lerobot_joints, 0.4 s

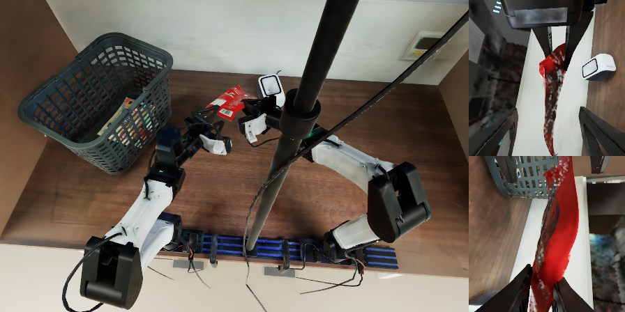R joints 32 84 53 16 -22 -88, 354 49 272, 56 80 -22, 22 12 97, 16. L joints -10 47 22 25 25 78, 297 125 281, 82 -57 0, -12 -18 -98, 60. Camera -191 47 913, 50 3 -87, 7 -100 1
{"right_j1.pos": 32.3, "right_j2.pos": 83.7, "right_j3.pos": 53.1, "right_j4.pos": 16.4, "right_j5.pos": -21.9, "right_j6.pos": -87.9, "right_grip.pos": 17, "left_j1.pos": -9.6, "left_j2.pos": 46.7, "left_j3.pos": 21.8, "left_j4.pos": 25.4, "left_j5.pos": 24.8, "left_j6.pos": 78.2, "left_grip.pos": 62}

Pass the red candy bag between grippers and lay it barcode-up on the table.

{"right_j1.pos": 27.3, "right_j2.pos": 82.5, "right_j3.pos": 48.9, "right_j4.pos": 19.0, "right_j5.pos": -22.1, "right_j6.pos": -87.8, "right_grip.pos": 1, "left_j1.pos": 2.4, "left_j2.pos": 34.8, "left_j3.pos": 21.0, "left_j4.pos": 12.5, "left_j5.pos": 36.6, "left_j6.pos": 75.6, "left_grip.pos": 68}
